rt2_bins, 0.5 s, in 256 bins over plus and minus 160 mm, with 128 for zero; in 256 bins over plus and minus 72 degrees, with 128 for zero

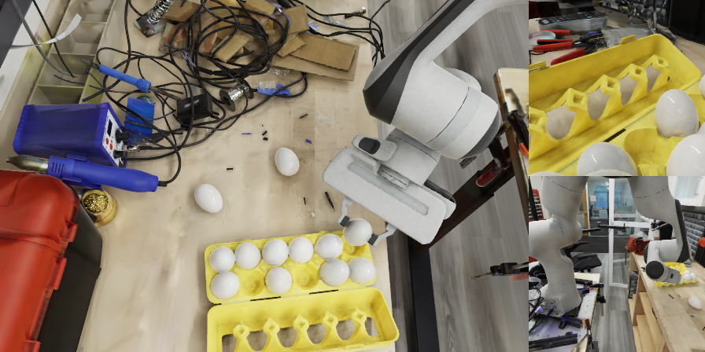R 516 143 92, 47 73 -50, 84 -54 0, 44. Camera 666 364 711, 2 -45 -89, -100 -6 1

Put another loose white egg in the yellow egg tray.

0 128 128 116 128 128 128 126
